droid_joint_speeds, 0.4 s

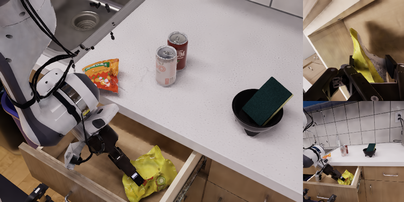R joints 32 38 -19 -137 -63 138 98, 396 -71 87, 1 -77 -64, 40 59 -70, 53. Camera 17 -383 953, 54 38 -75, 57 -82 0

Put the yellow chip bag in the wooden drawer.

[0.00, 0.00, 0.00, 0.00, 0.00, 0.00, 0.00, 0.00]
